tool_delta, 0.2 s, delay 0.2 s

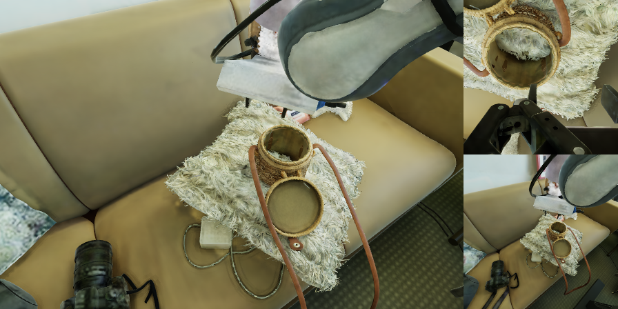R 83 354 401, 5 97 24, -94 -3 33, 70. Camera 679, 3 78 62, 100 -4 0

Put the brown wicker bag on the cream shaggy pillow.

R500499497500500498501
